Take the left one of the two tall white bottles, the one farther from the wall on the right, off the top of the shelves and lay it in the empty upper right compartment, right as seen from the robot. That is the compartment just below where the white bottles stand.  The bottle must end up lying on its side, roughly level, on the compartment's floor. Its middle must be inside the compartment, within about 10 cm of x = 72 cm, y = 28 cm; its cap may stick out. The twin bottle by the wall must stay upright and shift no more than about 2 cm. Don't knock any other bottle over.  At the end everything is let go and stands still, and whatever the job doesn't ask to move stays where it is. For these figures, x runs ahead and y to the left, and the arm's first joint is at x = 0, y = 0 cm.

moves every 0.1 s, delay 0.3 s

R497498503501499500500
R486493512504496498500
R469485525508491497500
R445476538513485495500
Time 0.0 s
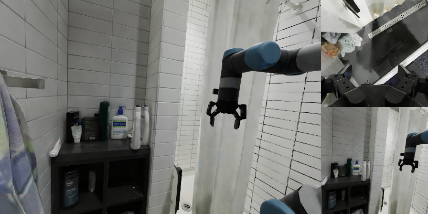C504 R567528380499600500599501483085

R416468547518480495500
R385462550522476496500
R402470538518481497500
R379469531520479499500
R359469518522478501500
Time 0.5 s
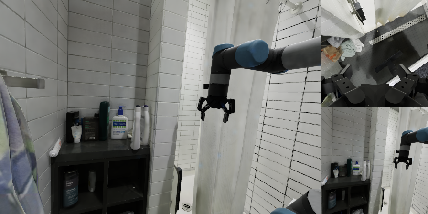C504 R556522388502599510600499494085

R384476510517483502500
R365476497519481504500
R400484492513487504500
R386483481514485505500
R381484470514485506500
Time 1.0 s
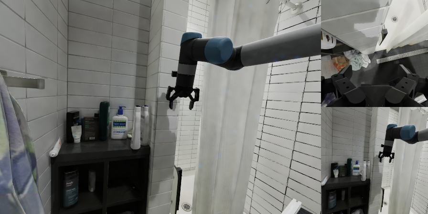C504 R520513398498595531599497515085

R383486464514486507500
R402489465511488506500
R432494473508492505500
R459497482504495503500
R478499490502497502500
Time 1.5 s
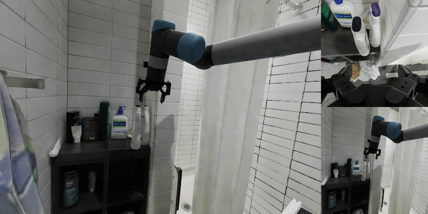C504 R486507392487589544595499530085

R489500495
R495501497
R497501498
R499501499
hold
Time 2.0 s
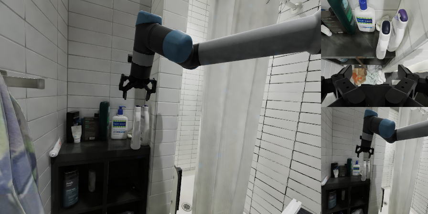C504 R472506387482586548593500536085

hold
hold
R497501525499503499500
R492504571496506498500
R492506596495508498500
R494506585495507498500
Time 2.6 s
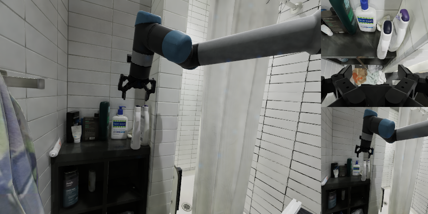C504 R472506387481586548593500536085

R498505563496505498500
R500503537498503499500
R501502519
R502501509
R502501505
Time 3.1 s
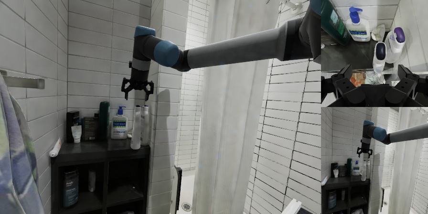C504 R469507406485588546595500531085

R502500503
hold
hold
hold
hold
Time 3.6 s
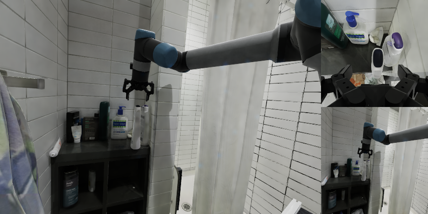C504 R470507411486588545596500529085

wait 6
R500502500500500500469
R500504502500500500469
R500509505500500500469
R500514508
R500518511500500500483
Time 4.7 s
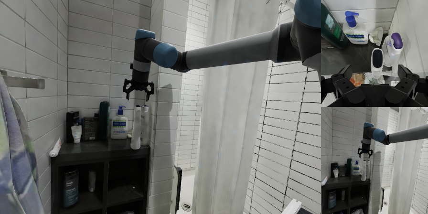C504 R470507411486588545596500529085

R500522513
R500523514
R500524514
R500524514
R500523513
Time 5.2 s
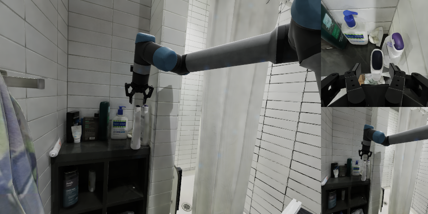C504 R470511413486588545596500529054

R500521512
R500519510
R500518509
R500515507
R500514506
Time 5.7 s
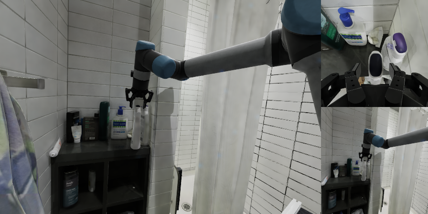C504 R470516416486588545596500529054

R500514506
R500513505
R500512505
R500510505
R500509504
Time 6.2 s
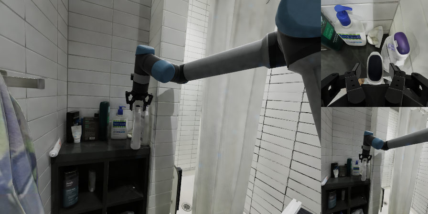C504 R469519418486588545596500529054

R500507504499500500460
R500506503499500500460
R500506503499501500460
R500505502
R500504502500501499460
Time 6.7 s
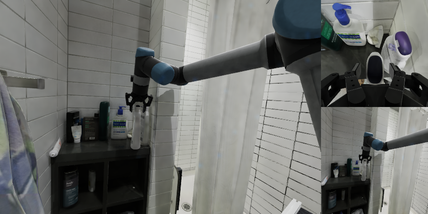C504 R469521418486588545596500529054

R500503502500500499470
R501503501500500499470
R501503501500500499470
R501503500
R501503500
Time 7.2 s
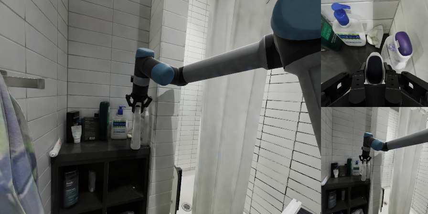C504 R469522419486588545596500529030

R501503500
R501503500
R501500500
R501497500
R501492500
R501486500
R500484500
R500485500
R500488500
R500491500
R500492500
R500493500
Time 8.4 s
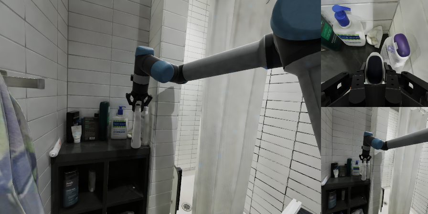C504 R469520419487589544596500529029

R500493500
R500493500
R500494500
R500495500
R500497500
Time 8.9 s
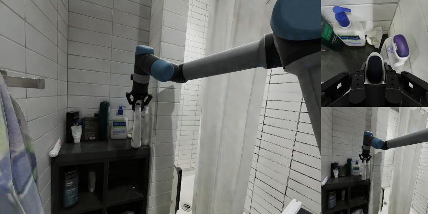C504 R469519419487589544596499529029

hold
hold
hold
hold
hold
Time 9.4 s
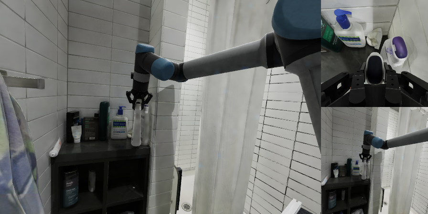C504 R469518419487588545596500529029

R500501494
R501501488500498500490
R502501482
R503502478500497500490
R503502476500497500490
R503502475499496500490
R503502474499496500490
R503502475499496500490
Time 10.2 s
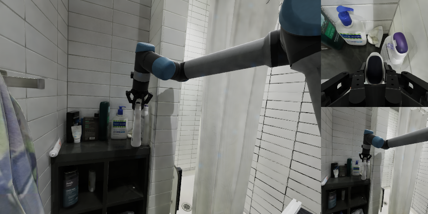C504 R470517416486588545595500530029

R503503475500495500490
R503505475500493500490
R502507475500491500490
R502508475500490500490
R502509475500490500490
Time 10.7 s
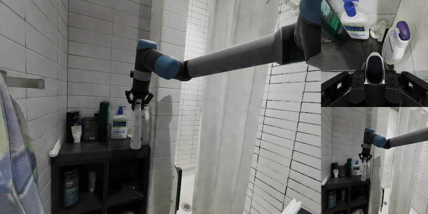C504 R471517409484588544594500534029

R502509475500489500490
R502511476500488500490
R501513477500487500490
R501515477501485500490
R501516478501485500490
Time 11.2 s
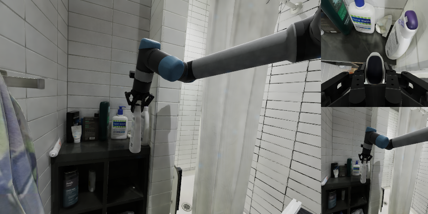C504 R471519401480588543590500543029

R501518480501484500490
R501520482501483500490
R500521483501483500490
R500522485501483500490
R500523487501483500490
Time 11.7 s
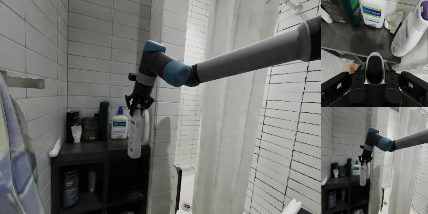C504 R472523395473588540583500556029

R500524489501483500490
R500525490502484500490
R500525491502484500490
R500525492502484500490
R500525493502484500490
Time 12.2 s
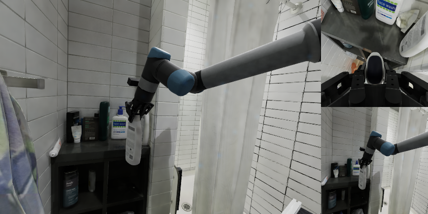C504 R471529391467587536571499570029

R500526494502484500490
R500526495502485501490
R500527496503485500490
R500529497503485500490
R500529497503486500490
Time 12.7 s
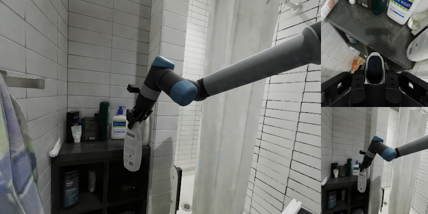C504 R471535388461586532558497581029

R500530498503486500490
R500530498503486500490
R500530499504486500490
R500530499504486500490
R500530499504486500490
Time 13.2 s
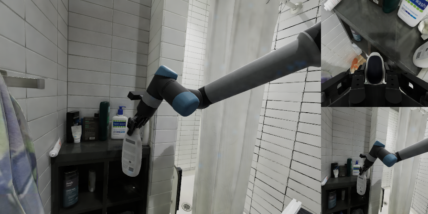C504 R471542387455585528545494589029

R500530499505487500490
R500530499505487499490
R500530500505487499490
R500530500505487499490
R500530500506487499490
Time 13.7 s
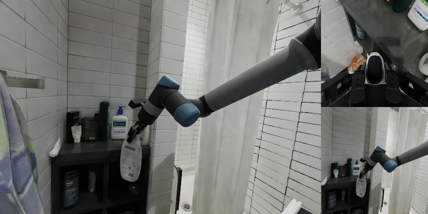C504 R470549387451583526532490594029

R500530500506488500490
R500530500507488500490
R500530500507488500490
R500530501507488500490
R500530501507488499490
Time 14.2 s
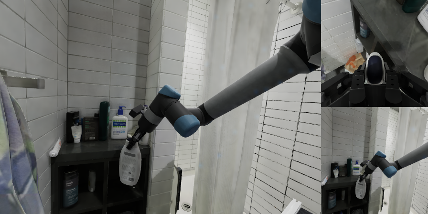C504 R470557387448582524519483597029

R500530501508488499490
R500529501508489499490
R500529501508489499490
R501529502509490500490
R501530502509490500490
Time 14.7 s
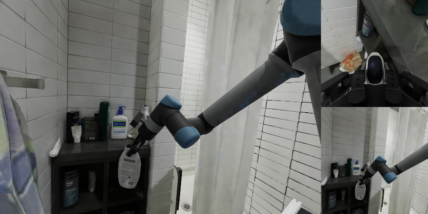C504 R469564387445580524507475597029

R501529502509490500490
R500529502510490500490
R500529503510491499490
R500529503511491499490
R500529503511491499490
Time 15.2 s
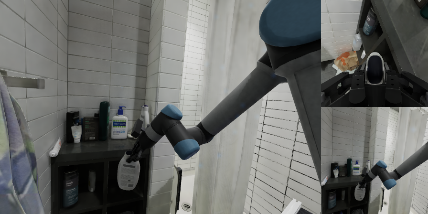C504 R469572387442577526496466594029

R500529503511492500490
R500529503512492500490
R500529503512493500490
R500529503512493500490
R500529503513494500490
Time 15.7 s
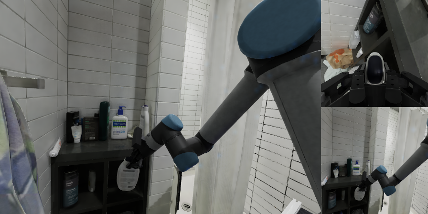C504 R469579389440574529488455588029

R500529503513494501490
R500529504513495501490
R500528504513495501490
R499528504514496501490
R499528504514496501490
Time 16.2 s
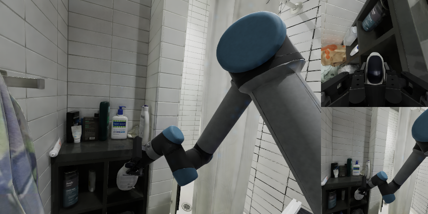C504 R468585390437570534482445581029

R499528504515497502490
R499527505515497502490
R498527505515497503490
R498526506515498503490
R498526506515498503490
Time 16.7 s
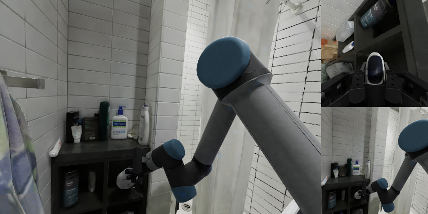C504 R468593392434563542480432570029

R498526506515498504490
R498526506515498504490
R498526506515499504490
R498526506515499504490
R498526506515499504490
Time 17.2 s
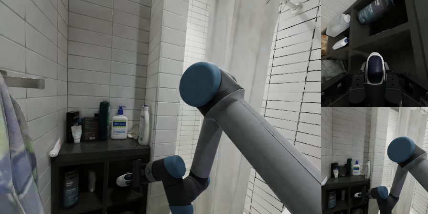C504 R467600394431553549481421558029

R498526506515499504490
R498526505515500505490
R498526505515500505490
R498526505515500505490
R498526505515500505490
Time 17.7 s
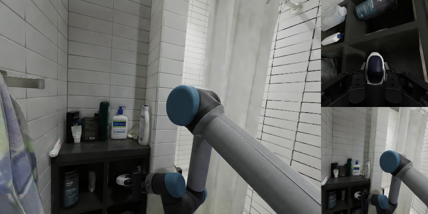C504 R466607397428541556484412544029

R498526505514500505490
R499526505514500505490
R499526505514500505490
R499526505513500504490
R499526505513500504490
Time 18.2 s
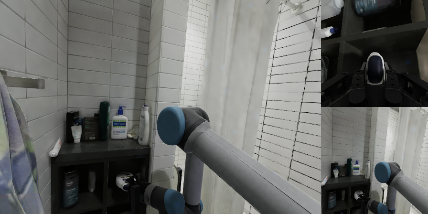C504 R465614399426528562489405530029

R499526505512500504490
R499526504512500504490
R499526504512500504490
R500521503509500503490
R500520503508500503490
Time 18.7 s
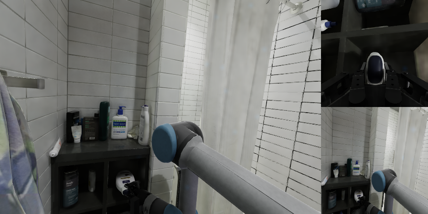C504 R464621401425515565494402516029

R501519503506500502490
R501519503506500502490
R501519503505500502490
R501518502505500502490
R501517502505500502490
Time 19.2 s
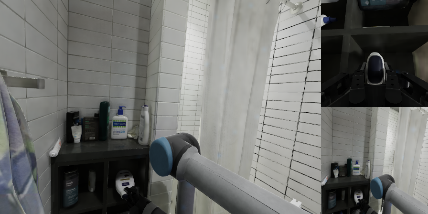C504 R463626402425506566497400507029

R501516502504500501490
R502515501504500501490
R502514501503500501490
R502513501503500501490
R502512501
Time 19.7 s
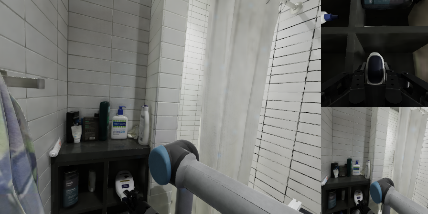C504 R463630403425501566500400501029

R502511501502500501490
R502510501
R502510501502500501490
R502509500
R502509500
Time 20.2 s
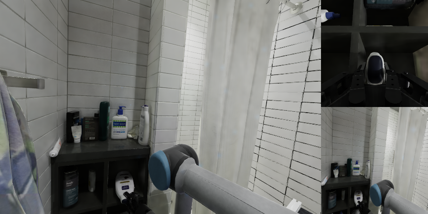C504 R463633403425498566501400498029

R502508500502500500490
R502508500
R502508500
R502507500
R502507500
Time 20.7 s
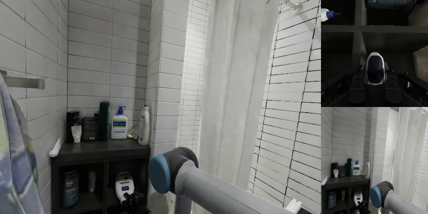C504 R463635404425496566502400496029

R502507500
R502507500
R502508500
R502508499501500500490
R502508499
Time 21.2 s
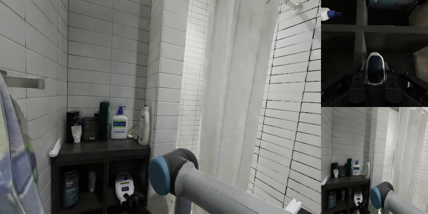C504 R463636404425495566502400495029

R502507499
R502506499
R502505499
R502504499
R502504499
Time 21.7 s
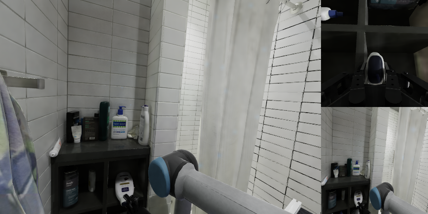C504 R463637404425495565502400494029

R502503500
R501502500
hold
hold
hold
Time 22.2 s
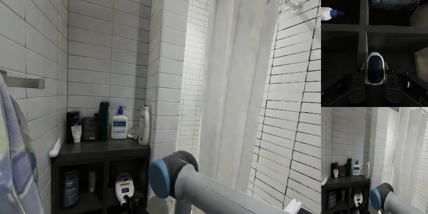C504 R463638404425495565502400494029

hold
R500499500500500500536
R500499500500500500536
R500499500500500500536
R500499500500500500536
R500499500500500500529
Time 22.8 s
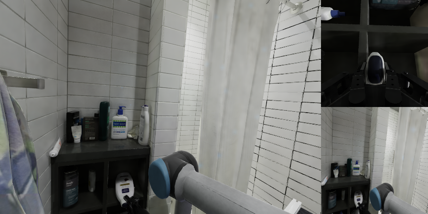C504 R463638404425495565502400494029

R500499500500500500514
hold
hold
hold
hold
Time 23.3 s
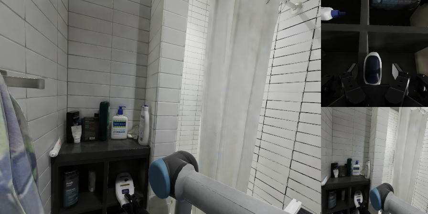C504 R463638404425495565502400494065

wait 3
R503501495
R507501490
R510501486
R511501484
R511502483
R511502483
R510502484
R508502486
R508503487
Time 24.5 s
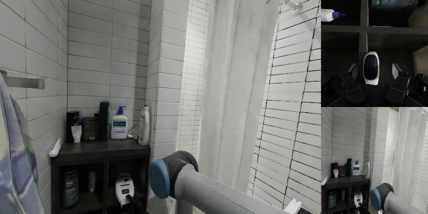C504 R466638400425494566502400494065

R507503487
R507503488
R507504488
R506504489
R506504490
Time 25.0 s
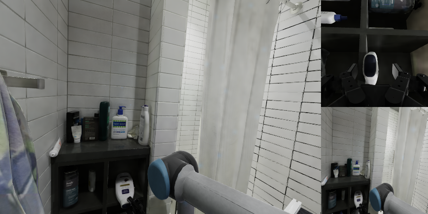C504 R468637397425494566502400494065

R505504491
R505505491
R505505492
R504505492
R504505492
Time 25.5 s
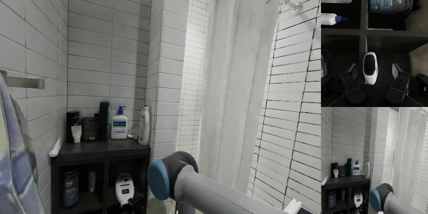C504 R470637395425494566502400494065

R504505493
R504505493
R503505493
R503505493
R503505493
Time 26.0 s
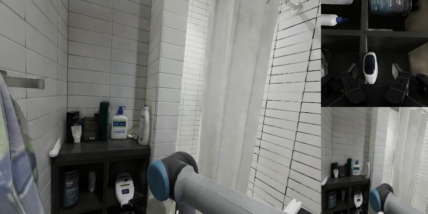C504 R471637393425494566502400494065

R503504494
R504504494
R504504494
R504505494
R503505494
